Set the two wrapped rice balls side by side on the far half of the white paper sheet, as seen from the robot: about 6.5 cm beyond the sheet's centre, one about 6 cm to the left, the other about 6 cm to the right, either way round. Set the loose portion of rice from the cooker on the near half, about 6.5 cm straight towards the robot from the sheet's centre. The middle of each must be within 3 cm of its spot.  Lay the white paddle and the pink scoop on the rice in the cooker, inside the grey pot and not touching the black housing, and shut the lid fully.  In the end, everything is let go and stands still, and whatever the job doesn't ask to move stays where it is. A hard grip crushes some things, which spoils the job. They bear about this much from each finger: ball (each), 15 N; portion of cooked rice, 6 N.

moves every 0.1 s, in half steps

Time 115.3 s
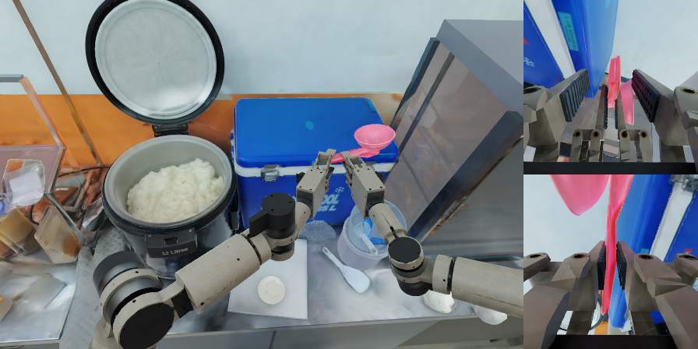C549 R561639388490522597517597480010e623602280 L552640386547514587488403522038e463615281

L500500500500500500460
L500500500500500500470
L500500500500500500484
L500500500500500500493
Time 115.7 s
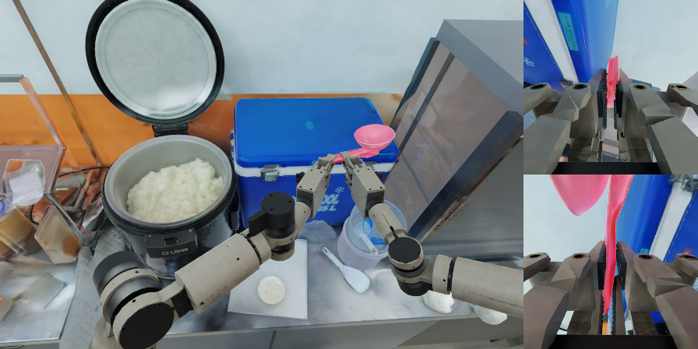C549 R561639388490522597517596480010e623602280 L552640386547514587488403522008e463615281

L500500500500500500493
L500500500500500500493
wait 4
R500500500500500500540
R500500500500500500540
R500500500500500500540
R500500500500500500540
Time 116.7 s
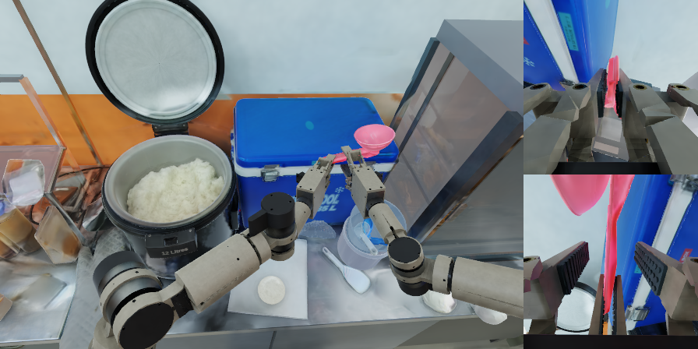C549 R561639388490522597517597480053e623602280 L552640386547514587488403522008e463615281

R500500500500500500528
R500500500500500500517
R500500500500500500505
hold
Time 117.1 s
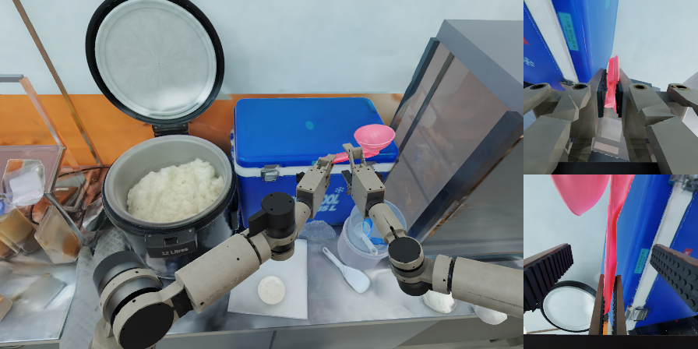C549 R561639388490522597517597480075e623602279 L552640386547514587488403522008e463615281

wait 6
R503494484e503494490
R512482443498502504500e517474461
R520470395e532458428
R527466364e543452405
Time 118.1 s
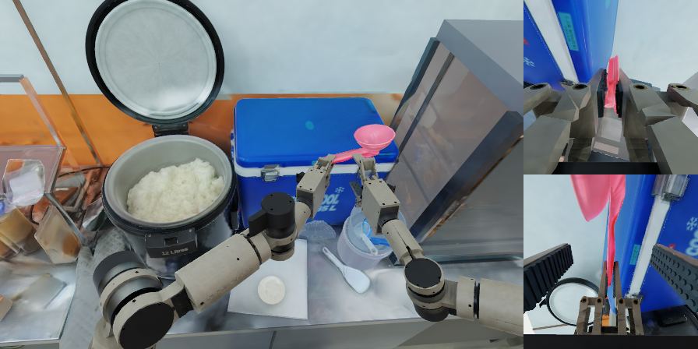C549 R565635371490523597515596478075e628596270 L552640386547514587488403522008e463615281

R531472354e548458395
R532480370502498496500e543470405
R522488417e529484438
R508494469e512494477
